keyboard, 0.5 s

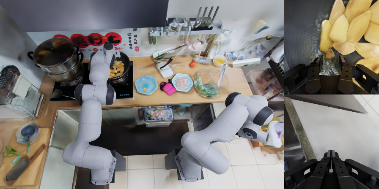R 673 1301 357, -55 71 45, 55 71 -45, 2. L -318 1083 904, -19 94 30, 27 34 -90, 35. Camera 1531, -2 88 47, 100 2 0

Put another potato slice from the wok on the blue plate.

R> x2 L> a1 f2 w1
